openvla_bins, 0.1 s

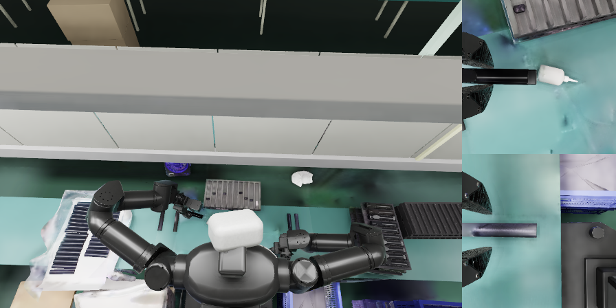R 246 536 1306, -2 52 85, -100 -5 1, 44. L -218 329 1352, 23 54 81, -34 82 -45, 21. Camera 1436, 1 -52 -85

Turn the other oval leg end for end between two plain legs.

128 128 128 128 128 128 125 128 126 131 126 121 109 24
